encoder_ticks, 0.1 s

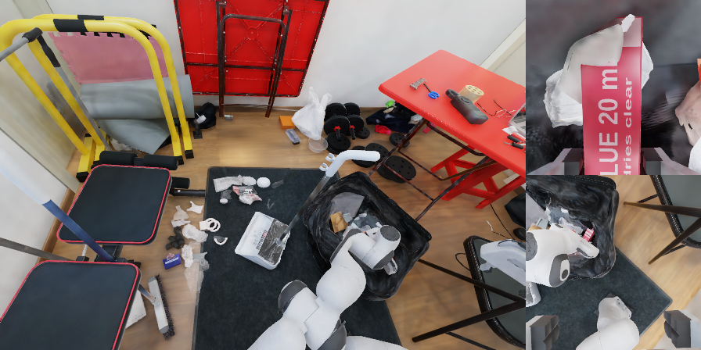R joints -21 -39 -16 -97 -11 60 56, 152 -472 694, 0 0 -100, -76 -64 0, 78. L joints -54 53 -15 -61 -3 130 -109, 341 -505 220, -10 -36 -93, 99 5 -12, 37. Camera 177 237 1203, 56 -21 -80, -17 -98 13
1810,1604,1871,941,1920,2731,2687,78,1432,2656,1873,1350,2012,3525,807,37

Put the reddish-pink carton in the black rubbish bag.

1810,1604,1871,941,1920,2731,2687,78,1417,2656,1887,1357,2032,3526,775,47
